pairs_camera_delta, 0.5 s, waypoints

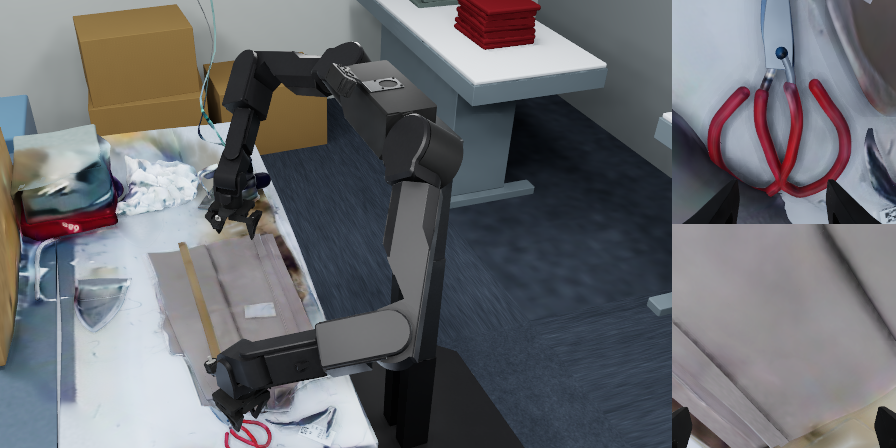R -271 22 1968, 1 82 57, -95 -16 26, 93. L -184 397 1478, 1 83 56, 69 -41 59, 44. Base. Camera 1219, 0 -83 -56

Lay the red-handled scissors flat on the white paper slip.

R: position x=-18 y=-28 z=+35 rotation rx=+0.6 ry=+5.1 rz=+3.7 grip=+1 | L: rotation rx=+0.6 ry=-0.1 rz=+0.8 grip=+1 | base forward=+0 left=+0 turn_left=-0.1
